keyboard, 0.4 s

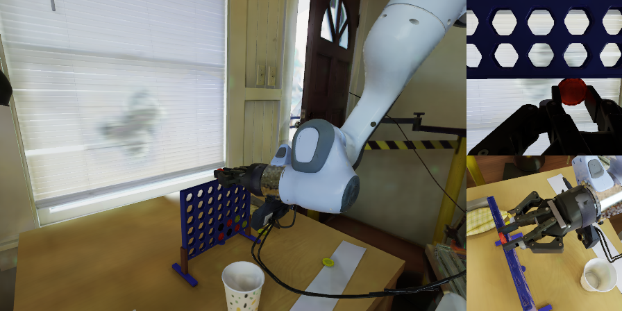R -28 213 637, -71 12 70, -70 0 -71, 31. Camera 479, 0 25 97, 100 -1 0

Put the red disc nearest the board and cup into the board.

> f1 w1 x31
